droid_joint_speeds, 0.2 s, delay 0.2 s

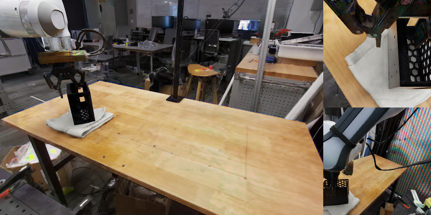R joints 16 12 12 -130 -5 142 -23, 471 251 127, -1 0 -100, 81 -59 -1, 54. Camera 63 -371 408, 79 41 -45, 47 -88 2

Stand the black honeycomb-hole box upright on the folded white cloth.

[-0.02, -0.28, 0.03, 0.08, 0.11, -0.35, -0.08, 0.40]
